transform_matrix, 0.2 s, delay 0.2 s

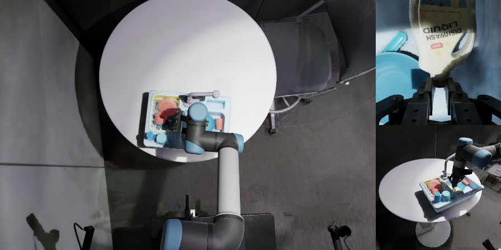R 632 52 89, 1 5 -100, 26 96 5, 13. Camera 413 88 1475, 15 -1 -99, -5 -100 0
matrix: -0.965 0.264 0.011 0.632 0.264 0.963 0.045 0.052 0.002 0.047 -0.999 0.089; gripper: 0.013

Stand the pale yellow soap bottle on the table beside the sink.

matrix: -0.965 0.263 0.017 0.639 0.264 0.964 0.044 0.046 -0.005 0.047 -0.999 0.115; gripper: 0.000
